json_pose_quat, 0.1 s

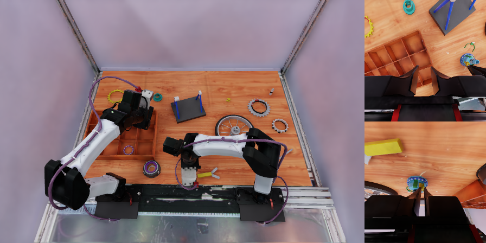R 167 -2 45, 12 -3 -99, -8 100 -3, 9. L 283 198 152, 59 -22 -78, -35 -94 0, 37. Camera -181 8 936, 51 3 -86, 2 -100 -2
{"right": {"position": [0.167, -0.002, 0.045], "rotation": [0.059, -0.039, 0.997, -0.015], "gripper": 0.009}, "left": {"position": [0.283, 0.198, 0.152], "rotation": [0.057, 0.929, -0.167, 0.326], "gripper": 0.037}}

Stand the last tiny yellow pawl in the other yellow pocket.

{"right": {"position": [0.177, -0.005, 0.094], "rotation": [0.061, -0.001, 0.998, -0.001], "gripper": 0.010}, "left": {"position": [0.283, 0.197, 0.152], "rotation": [0.058, 0.928, -0.167, 0.327], "gripper": 0.036}}
